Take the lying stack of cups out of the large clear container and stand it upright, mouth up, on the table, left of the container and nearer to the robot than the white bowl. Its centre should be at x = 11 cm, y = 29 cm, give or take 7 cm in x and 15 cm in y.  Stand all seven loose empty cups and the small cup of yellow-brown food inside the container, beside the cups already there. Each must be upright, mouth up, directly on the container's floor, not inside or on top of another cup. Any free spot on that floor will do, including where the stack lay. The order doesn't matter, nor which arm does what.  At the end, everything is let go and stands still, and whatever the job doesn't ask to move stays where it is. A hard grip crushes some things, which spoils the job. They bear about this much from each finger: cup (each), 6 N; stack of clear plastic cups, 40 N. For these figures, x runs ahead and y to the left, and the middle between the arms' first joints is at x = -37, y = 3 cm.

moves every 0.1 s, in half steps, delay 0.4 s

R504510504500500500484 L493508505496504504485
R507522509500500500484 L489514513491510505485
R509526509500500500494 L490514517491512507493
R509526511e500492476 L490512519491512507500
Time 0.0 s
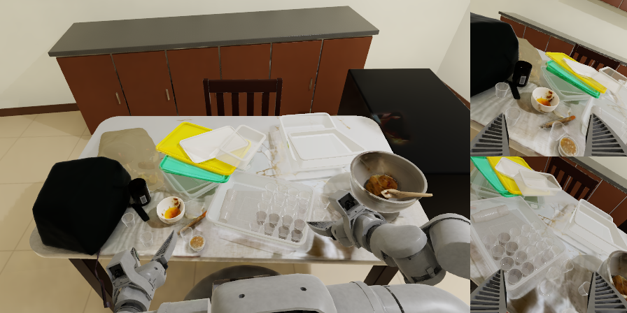C543 R561677376489564576584465541119e631639271 L437686363491541591591467524119e443644200

R507520509e504480480 L493510515493508505500
R504528500496500502475 L493510515493508505485e455524530
R508528505494502503475 L491516515491510505485e445524533
R507530507493502505490 L488518517489512507492
R507528509496500504500 L488516517489512507500
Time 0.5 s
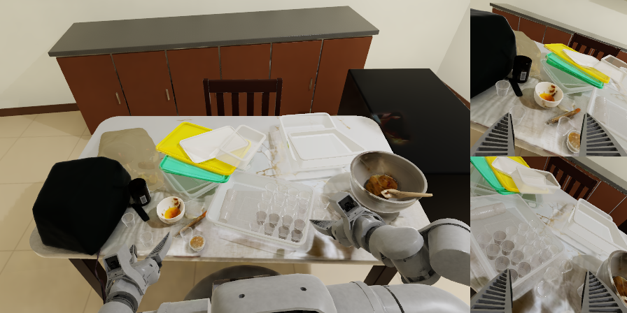C543 R563681378489563577584465541103e630641267 L435689366495547588594473520102e437651205

R507526509496502504500e503490492 L488514517491512507500
R509526509493502505485e506484499 L488514517493510507476e448510537
R507530507491502505484 L487514515491510507476e440502539
R511528509491502505493 L485516515489512507490
R507530509491502507500 L484516517491512509500
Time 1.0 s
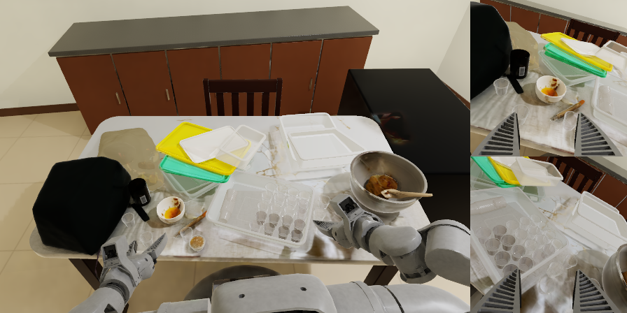C543 R564688380488566574585468542077e630640265 L432693370500554584597479513086e426657214

R507526509493502505500 L486514517491510507500
R507524511493502505500 L487514515491510507500e432472538
R507524513493502505500 L482514516491510507500e422456537
R509524515493502505500 L480516516491512509500
R509524513493502507500 L482516516491512509500
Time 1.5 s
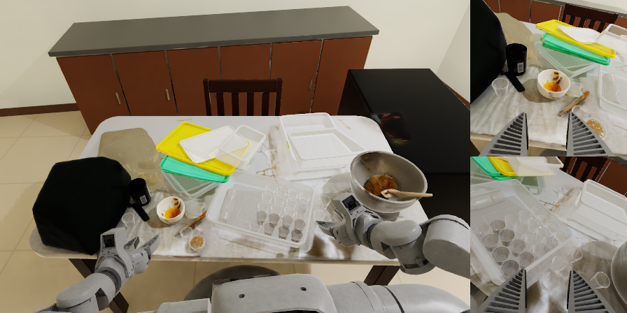C543 R566695382486570570587476542061e630639266 L429698373504561579599485506060e413659224

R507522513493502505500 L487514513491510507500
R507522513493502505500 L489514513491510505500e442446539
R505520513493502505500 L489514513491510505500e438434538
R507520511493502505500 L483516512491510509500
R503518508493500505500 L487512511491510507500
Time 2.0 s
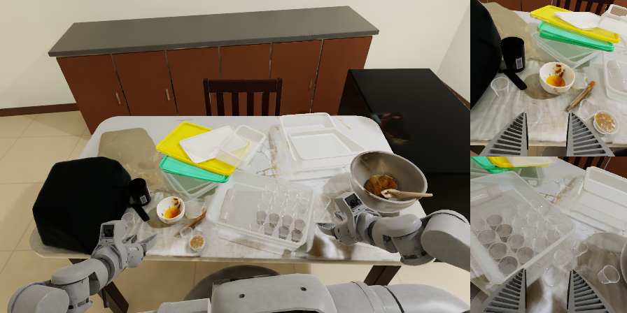C543 R568702384483574565589483542061e631638268 L426702377507567574600492498060e399653234

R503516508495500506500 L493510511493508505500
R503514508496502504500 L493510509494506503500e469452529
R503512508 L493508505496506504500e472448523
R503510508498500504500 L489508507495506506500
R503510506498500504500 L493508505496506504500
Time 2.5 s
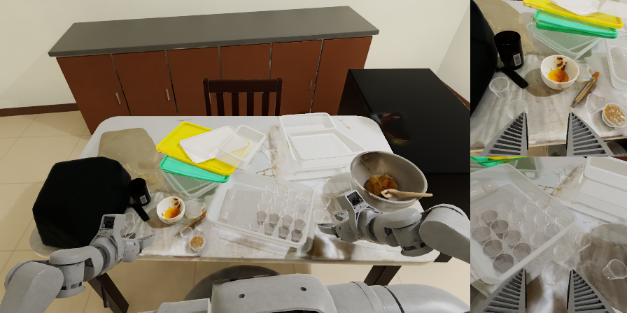C543 R570707386480577561590490542061e631638271 L423705380510572568599496490060e389643243

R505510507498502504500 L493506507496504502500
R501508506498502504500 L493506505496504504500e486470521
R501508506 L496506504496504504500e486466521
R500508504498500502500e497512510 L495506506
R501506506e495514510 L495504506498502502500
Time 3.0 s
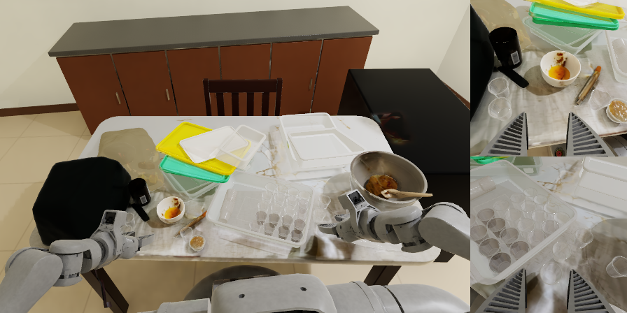C543 R570710387479578559591494541061e631638272 L422708382511575565599498485060e384635249

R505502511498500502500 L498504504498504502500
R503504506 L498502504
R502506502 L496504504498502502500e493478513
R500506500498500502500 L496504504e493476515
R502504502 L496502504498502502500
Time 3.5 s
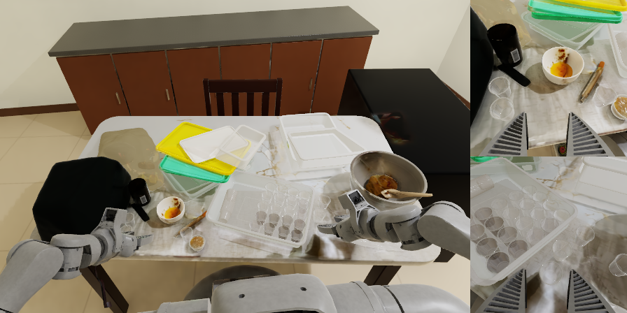C543 R571712388478579557591496541061e631639273 L421709383511578562598500483060e382630253

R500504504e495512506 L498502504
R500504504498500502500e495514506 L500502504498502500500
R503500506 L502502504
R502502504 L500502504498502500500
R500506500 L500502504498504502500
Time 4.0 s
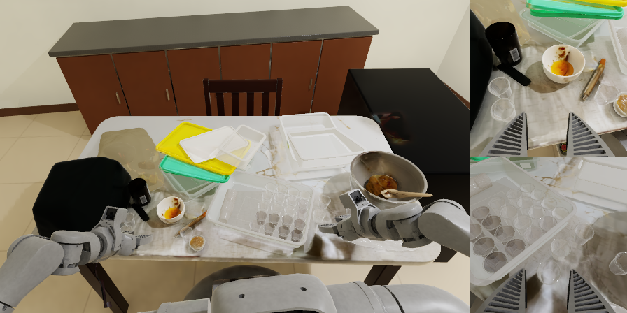C543 R571714388477580556591498541061e631639274 L420710383511579561598502481060e380626255

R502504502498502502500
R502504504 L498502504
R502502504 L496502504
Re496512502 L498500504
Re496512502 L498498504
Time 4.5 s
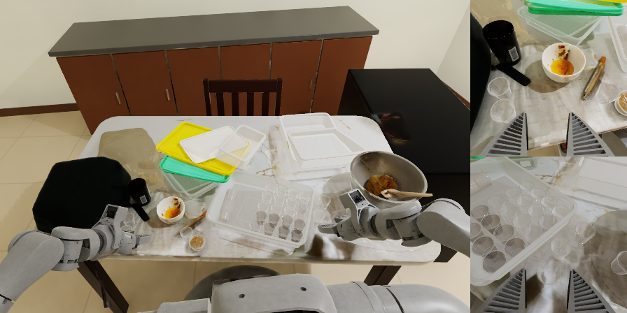C543 R572715389477580555591499540061e631641275 L419711384511580559598502479060e380625258

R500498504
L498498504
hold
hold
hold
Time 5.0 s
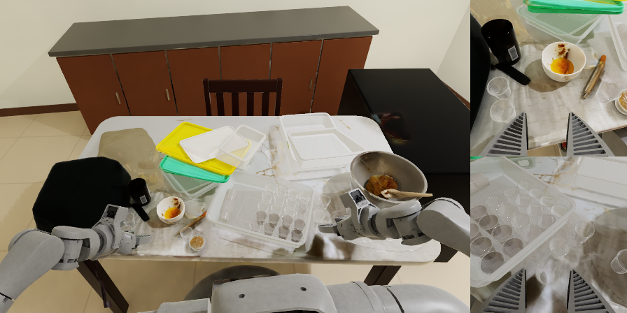C543 R572715389476580555592500539061e630642275 L419712384512580559598502478060e380624258

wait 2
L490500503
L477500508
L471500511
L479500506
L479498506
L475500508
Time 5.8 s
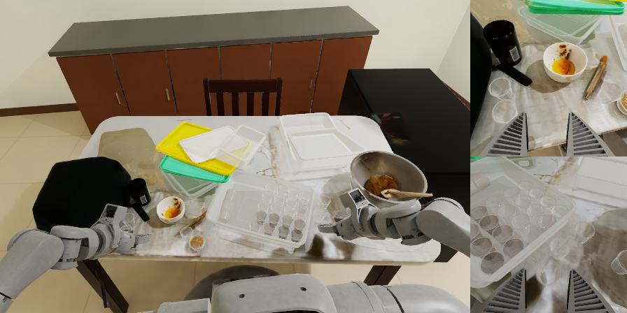C543 R572715389476580555592500540061e630642276 L418711385512580559598502478060e379624258

L471502509
Re494514499 L479500506
Re494514499 L479500506e499508506
R502496502 L475500508e499510506
L473502508
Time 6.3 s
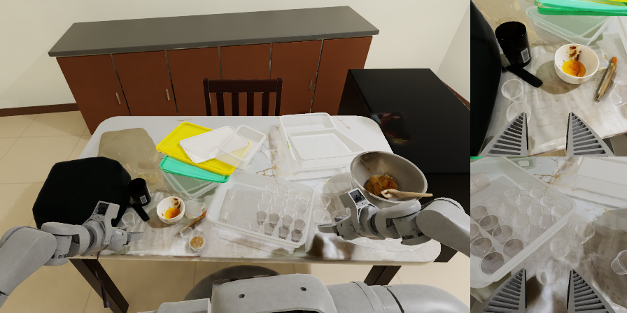C543 R572715389476580555592500540061e630642276 L412711387512580559598502478060e379623259

L480502504
L479506506
L477506510
L475506512
L481504508e501514510
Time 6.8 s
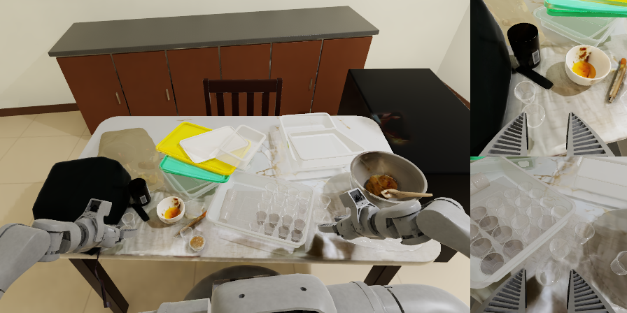C543 R572715390477580555592500540061e629644276 L406711389511580559598502478060e379623260

R495510506 L489512509e501520512
R495522510 L497518512
R497526514 L495520514
R497518514 L495512514
R497518514e495514510 L497514512e503522512
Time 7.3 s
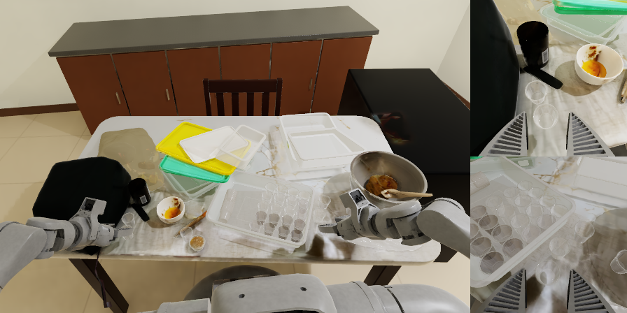C543 R572716389477580555592500540061e629644276 L401713392511580559598502478060e379623262

R499522514e493518509 L501520512e503528512
R499522516 L505520513
R499516516 L501514510
R499512512 L497510510
R499510510 L497510508e503520508
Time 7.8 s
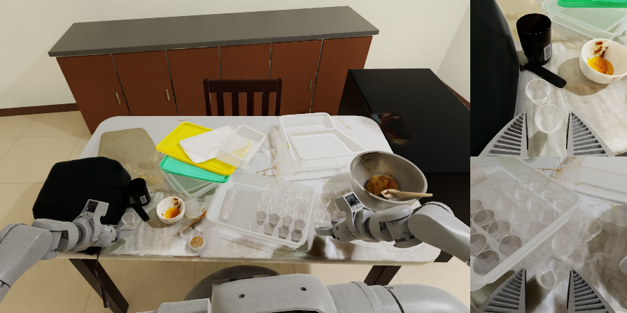C543 R570722391476581554592500540061e629645277 L400718394511580559597502478060e379626265

R499506506500500500480e494514501 L497506506500500500481e504518504
R501500506500500500480e494514501 L504502500498500500481
R502500502500500502492 L500502496498500500491
L500502496
R504502500 L500504496
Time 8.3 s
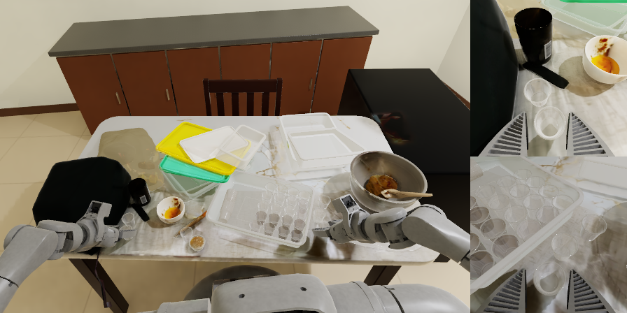C543 R570726393476580555592500540055e628646279 L400722396511580559597503478055e379629267

R504502500 L500504496
R502492500 L500494496
R500482500 L500484498
R496476500 L506478499
R492474501 L508476501
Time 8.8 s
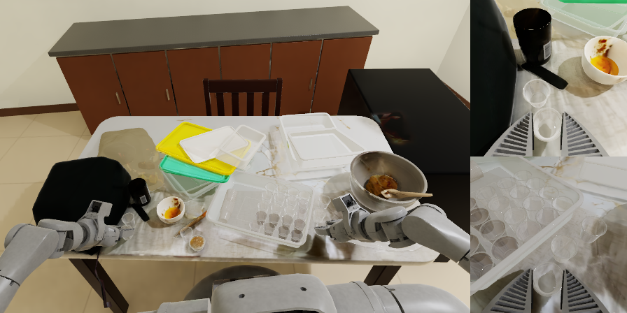C543 R569726394476580555591500540042e628648279 L401722397512580559597502478042e380630267

R491470505 L510476501
R491466509e497508516 L510476503e500506502
R491468507e497508516 L510476503e500504502
R491468509 L510474505
R491468509 L510474503
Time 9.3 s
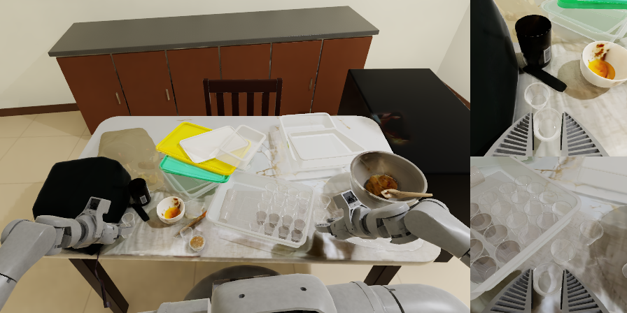C543 R569722394476580554592501540042e628647280 L401718396511580559598502478042e379629267

R491466509 L510474503
R491464509 L510476503
R493468509 L510476503
R493468507 L508474503
R491468507 L510474505e497480506
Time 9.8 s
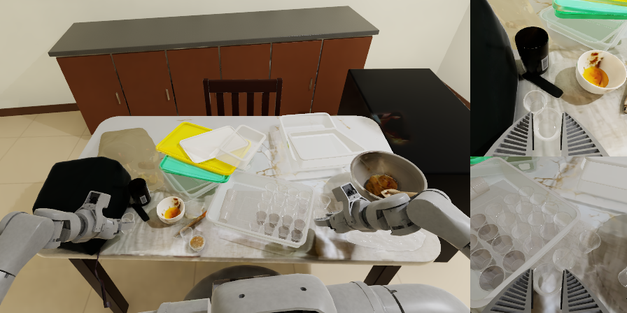C543 R567715395476581554592501540042e628647284 L403712397511580559598502478042e379629267

R491466509 L510474505e495476508
R493466509 L506474505
R495468510 L508476503
R497482506 L506486501
R500492504 L504492500
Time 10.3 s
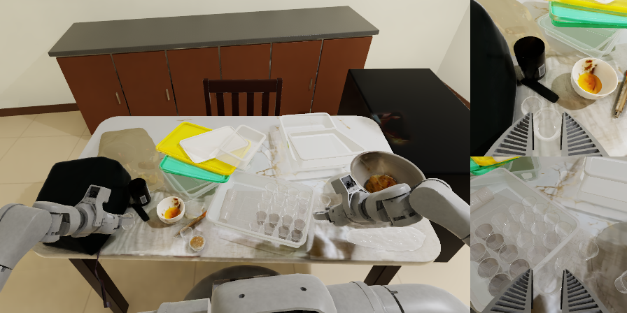C543 R566708396476581554592501540042e629644288 L405706398512580558598502478042e379627268

R500496502 L504498500
R500496502 L504498500
R500496502
R500496502
R498496502
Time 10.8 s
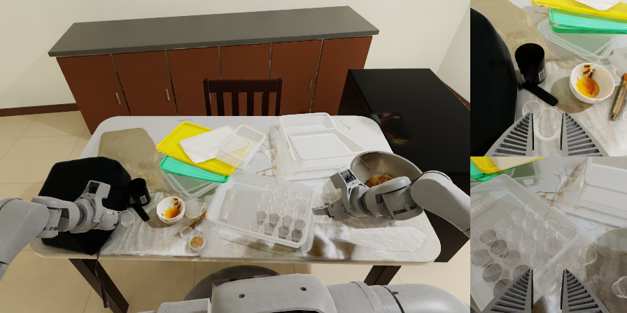C543 R565704397476580554592501540042e630642290 L405703398511580559598502478042e379625269

hold
hold
hold
hold
L520500504
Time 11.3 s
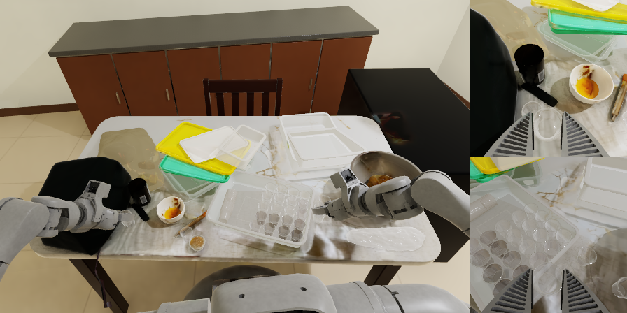C543 R565703397476580554592500540042e630642290 L405702398512580559598502478042e379625269

L537500510
L554494519
L564490524
L560486526e499490536
L559484530e498486538
L559484532
L563478536
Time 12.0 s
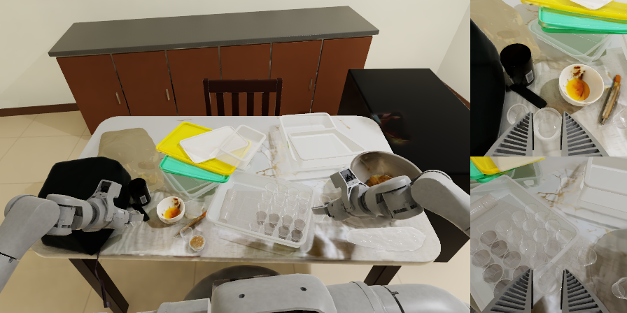C543 R564703397476580554592500540042e630642291 L414704399512581557598502478042e379626273

L567476538
L571478537
L573480535
L573482533e513508557
L575484533e513502559
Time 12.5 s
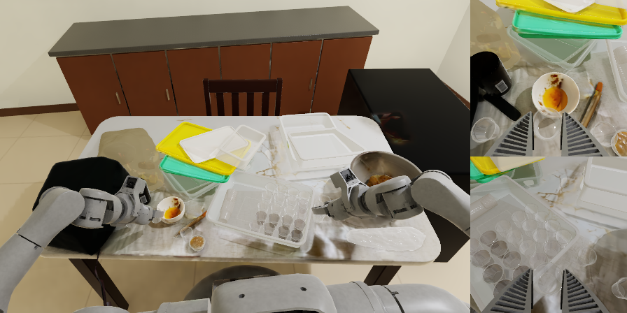C543 R564703397476580555592500540042e630642291 L431705403511582557597502478042e379627284

L567474540506498499500
L571476539
L575484535
L575488533e526500565
L575488535e526488567
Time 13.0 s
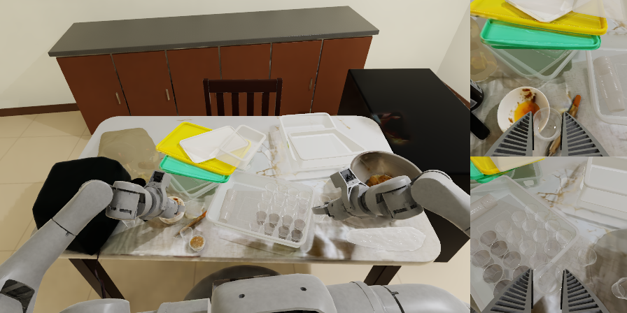C543 R564703397476580555592500540042e630642291 L448704408511582557597503477042e383632297

L564478546
L568480543
L570480543e525436575
L566472550506498499500e531432575
L565464556506498499500
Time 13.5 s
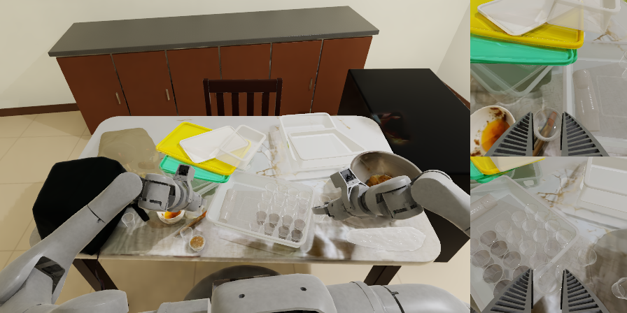C543 R564703397476580555592500540042e630642291 L466705414511581557597503477042e389634312

L570468551506498497500
L572476547
L573484541e557456560
L574484541e561460558
L574476545
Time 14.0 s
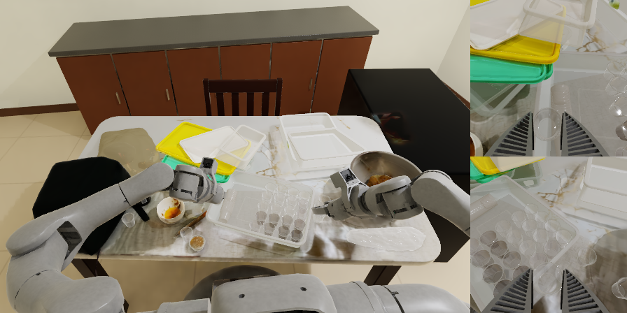C543 R564703397476580555592500540042e630642291 L483705421511581557597503477042e398623329

L577486539
L571508537
L565522540e573484539
L558524544e573480535
L543522552
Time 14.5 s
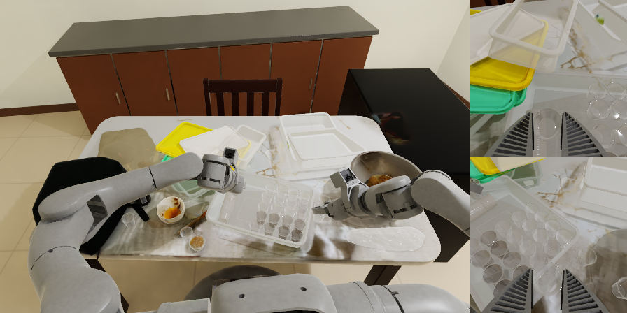C543 R564703397476580555592500540042e630642291 L500703430511580558597502478042e411616342

L530540549
L518548540
L514542527
L512536521
L507528513e524502504
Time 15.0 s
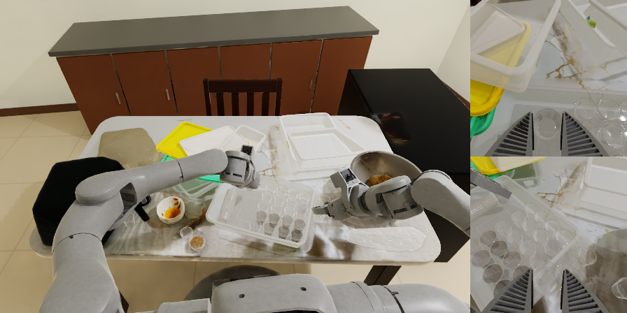C543 R564703397476580555592500540042e630642291 L512710439512580558597502478042e426615350

L505520507e516498503
L505506507
L506502505
L506502505500500500512
L504500504500500500512
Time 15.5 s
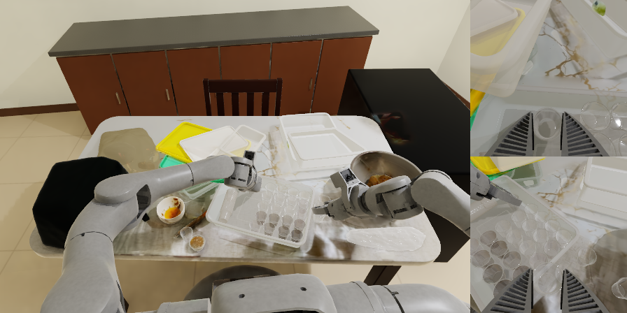C543 R564703397476580555592500540042e630642291 L513720444511581558597502478042e434618351

L504482496500500500508
L503464492
L492444477493498505500
L483434462485498511500
L472444457478498516500e519424508
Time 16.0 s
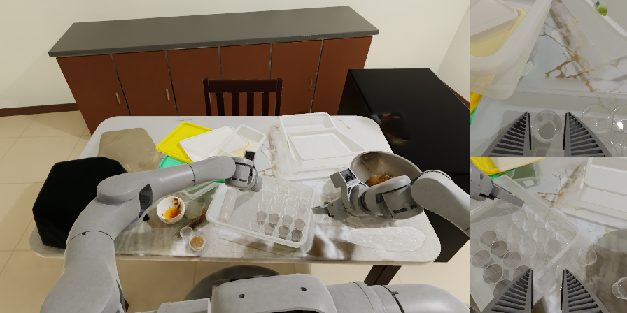C543 R564703397476580555592500540042e630642291 L514720445511581558598502478052e435617352

L460460456476498520500e531422507
L468466481487498515500
L467480483487498513500
L461496470483498514500
L464492477485498513500e538450500
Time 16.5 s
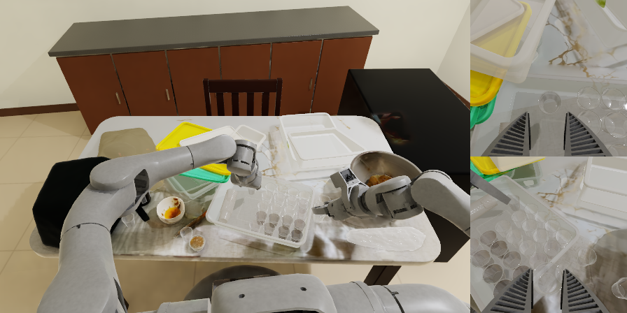C543 R564703397476580555592500540042e630642291 L509711435503589546598508480052e435607352

L479488490491498507500
L486492497493498507500
L483506490491498507500
L485508493491500507500e542478498
L488506495493500505500e545474496
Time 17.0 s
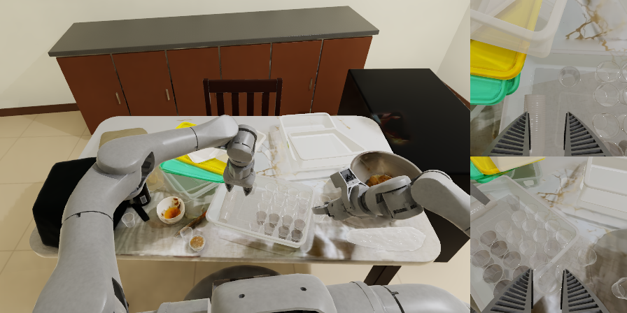C543 R564703397476580555592500540042e630642291 L500709428491594532597516480052e443596353

L498494504498500504500
L498496500498500504500
L494504495496500504500
L494506495e537486495
L495508493496500504500e539486494
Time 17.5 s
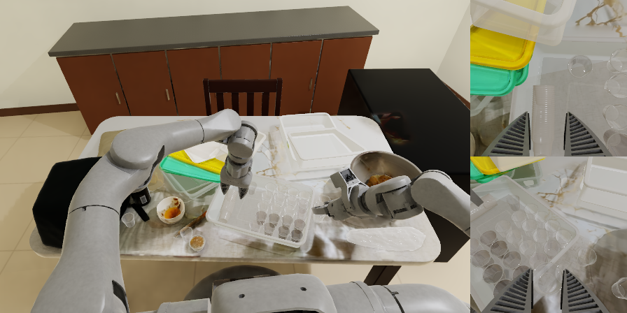C543 R564703397476580555592500540042e630642291 L495711426485596525596520480052e451592353

L503490508
L504496502
Le512498499
Le512500499
L508498503
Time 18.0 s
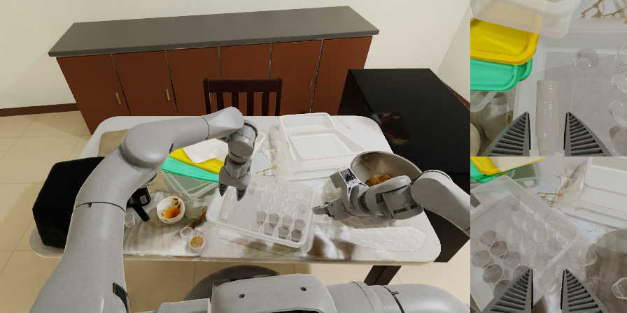C543 R564703397476580555592500540042e630642291 L493712424482596522595522480052e457590352

L508500503
L508500503
hold
hold
hold
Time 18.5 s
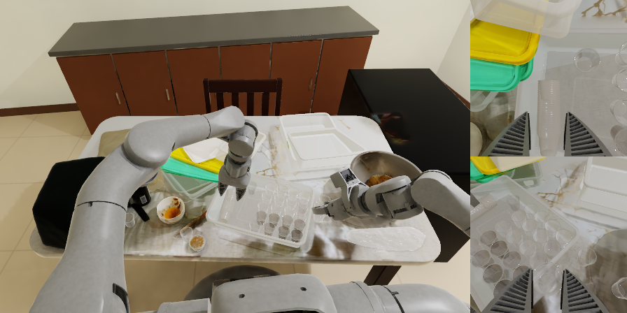C543 R564703397476580555592500540042e630642291 L493712424482596521595523479052e458590352

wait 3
L494516503497500492500
L489534507494500481500
L483544506495500487500
L486548505
L494546501
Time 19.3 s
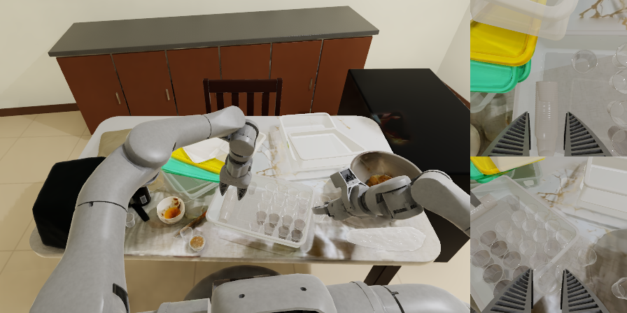C543 R564703397476580555592500540042e630642291 L494713425484596522596521479052e458590352

L496540500
L496532498
L494526497
L494514497498502502495
L496506496498502502495
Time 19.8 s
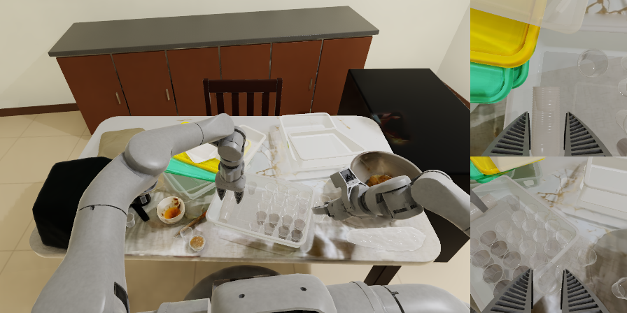C543 R565703397476580555592500540042e630642291 L492722428491598520597514479052e457596353

L496502496500502500494
L496502496500500500494
L494498501500500500494
L496498502500500502494
L498500498500500502495
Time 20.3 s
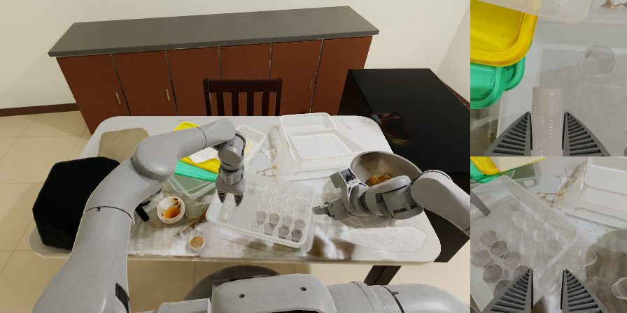C543 R565703397476580555592500540042e630642291 L492727427491598519597513479047e459600353

L498500498500500500495
L505482492500500500507
L509462491
L513442487504500498500
L515432485508500497500
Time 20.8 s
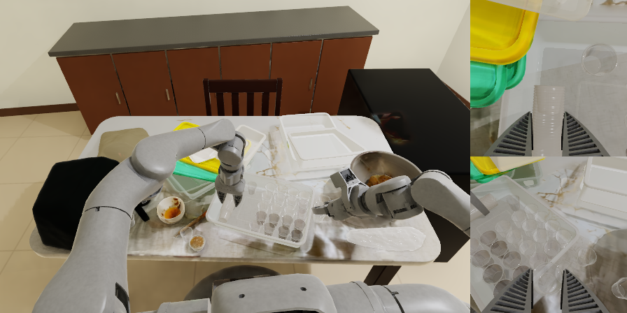C543 R565703397476580555592500540042e630642291 L491726428490598520597514479044e458599353

L511440491514500495500
L507452495518498496500
L504458496518498496500
L506460497519500494500
L505446490527500492500
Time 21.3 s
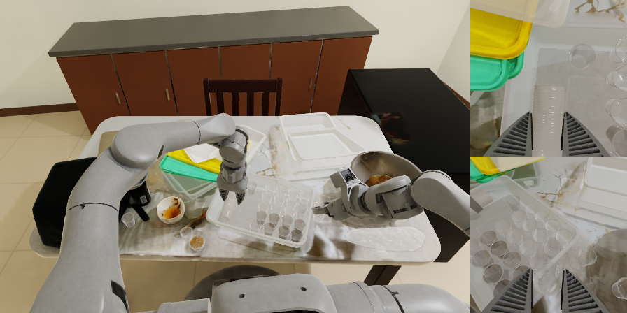C543 R565703397476580555592500540042e630642291 L494716423491597522597514478044e450590352

L503432484533500491500e445434465
L486432479535500491500e444432459
L476428482537500489500
L456448476535498489500
L442466473535498489500e435490466
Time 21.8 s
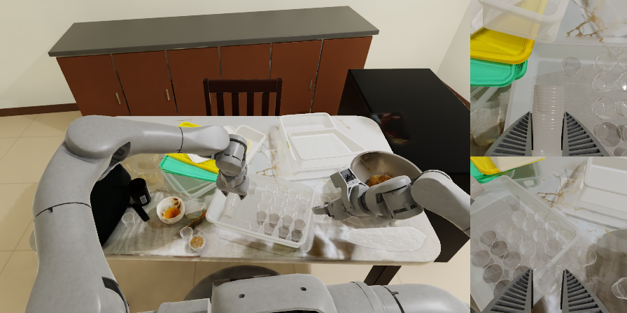C543 R565703397476580555592500540042e630642291 L496705419496592540597513481044e435580348

L438476472533498489500e444500473
L444472479535500487500
L440478478535500487500
L438484474533498487500e441558484
L450490479525496488500e451552483
